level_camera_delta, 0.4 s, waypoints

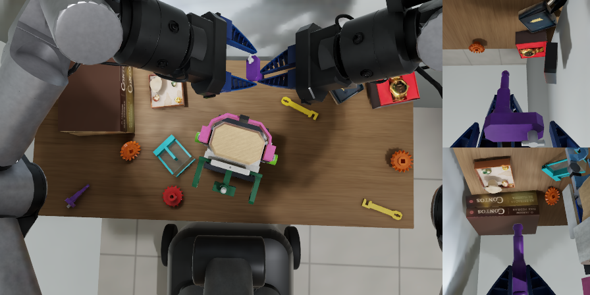R 57 533 160, -71 71 1, -1 0 -100, 10. L 32 508 169, 71 71 -1, 2 0 100, 53. Camera 858, -4 100 6, 100 4 0

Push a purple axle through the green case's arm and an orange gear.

R500500500500500500490 L500500500500499501476
